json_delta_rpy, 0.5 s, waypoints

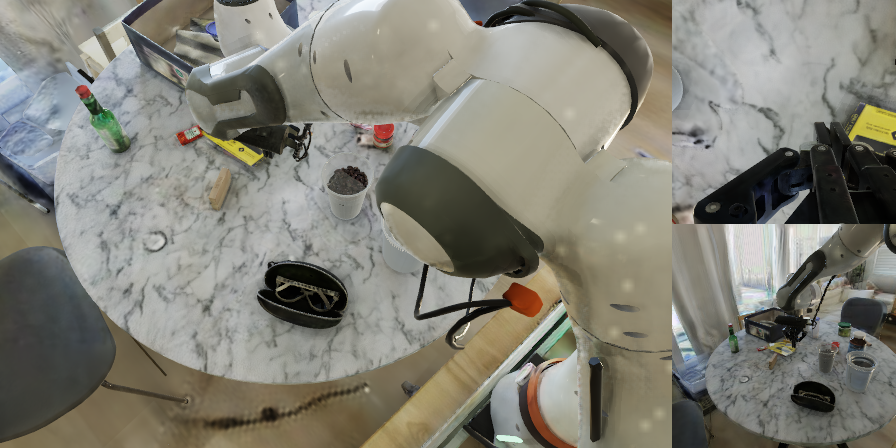R 657 35 96, -1 3 -100, 87 49 1, 8. Camera 163 288 844, 34 -29 -89, -65 -76 0

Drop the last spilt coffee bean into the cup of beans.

{"arm": {"position": {"x": -63.5, "y": -99.9, "z": 63.0}, "rotation": {"roll": 2.4, "pitch": 0.7, "yaw": 0.2}, "grip": 0.00}}
